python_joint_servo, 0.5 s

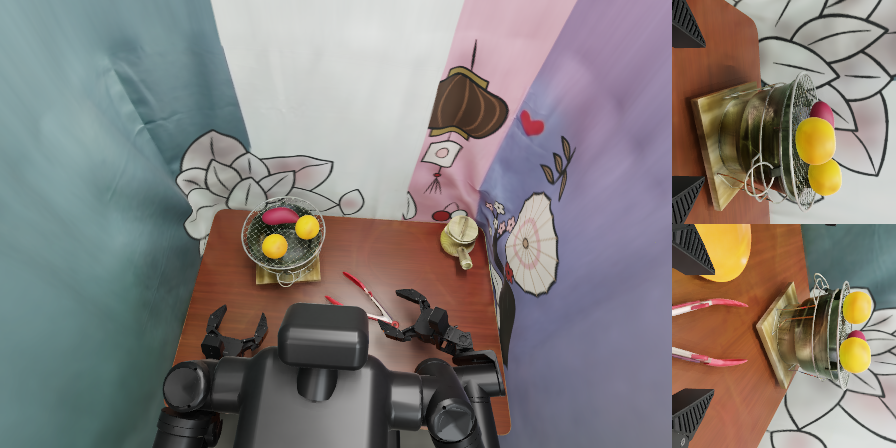R joints 44 -23 -19 -133 -14 9 57, 302 -166 107, 48 80 -37, 86 -51 2, 100. L joints 72 7 11 -142 9 -9 -7, 262 239 128, 95 -13 -27, -14 -99 -1, 108. Camera -111 -27 1261, 51 2 -86, 7 -100 2
right.servo_j([0.774, -0.409, -0.339, -2.320, -0.240, 0.152, 1.002])
right.gripper.move(0.100)
left.servo_j([1.249, 0.126, 0.189, -2.483, 0.165, -0.161, -0.131])
left.gripper.move(0.108)

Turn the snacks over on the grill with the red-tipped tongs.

finish()
